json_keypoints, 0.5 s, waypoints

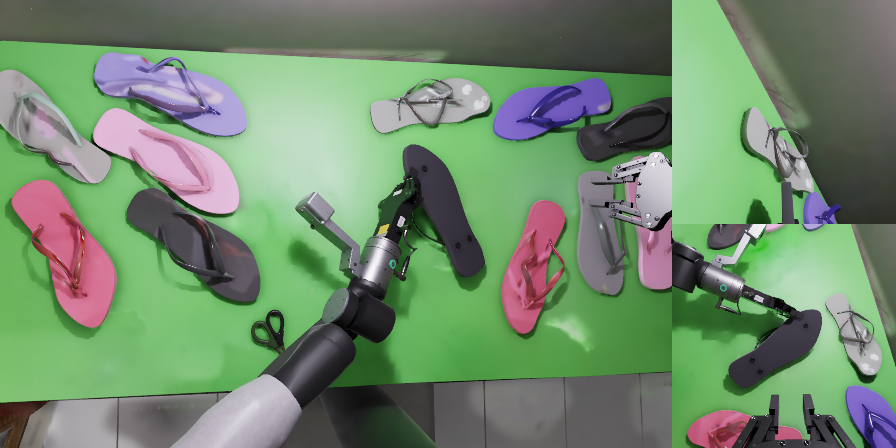R 381 -222 287, 10 56 -82, 98 -18 0, 21. L 439 -48 50, 85 -43 -30, 13 -37 92, 4. Camera 302 203 848, 7 -15 -99, -1 -99 15
{"right": {"points": [369.1, -289.2, 386.1, 361.0, -218.3, 287.5, 400.9, -225.5, 287.3]}, "left": {"points": [336.7, 3.7, 85.4, 440.7, -52.3, 60.8, 437.4, -43.3, 38.5]}}

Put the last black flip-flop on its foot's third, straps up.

{"right": {"points": [368.9, -289.2, 385.9, 359.9, -218.2, 287.3, 401.4, -225.7, 287.1]}, "left": {"points": [337.1, 4.6, 94.7, 440.8, -50.5, 68.2, 438.2, -43.0, 49.8]}}
